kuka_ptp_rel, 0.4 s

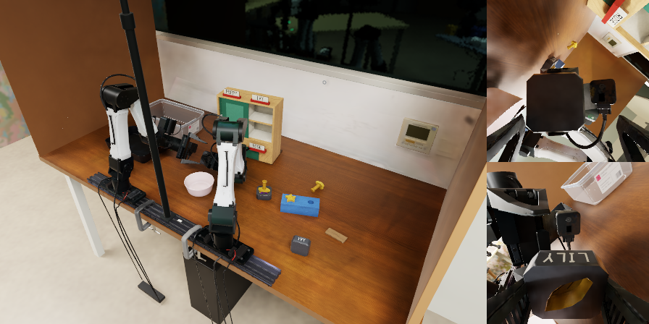R joints 26 119 36 66 -55 26, 297 51 86, 13 98 -17, 74 -21 -63, 60. L joints 0 99 23 42 68 -95, 292 87 109, 30 -93 -19, 63 4 77, 87. Camera -598 -742 901, 67 47 -57, 57 -82 -1

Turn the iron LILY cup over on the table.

R: PTP_REL {A1 -0.04, A2 -12.72, A3 0.31, A4 -19.93, A5 8.99, A6 -12.46}
R: GRIP(19.7)
L: PTP_REL {A1 1.75, A2 -4.34, A3 -0.76, A4 -5.82, A5 -1.45, A6 5.46}
L: GRIP(87.2)
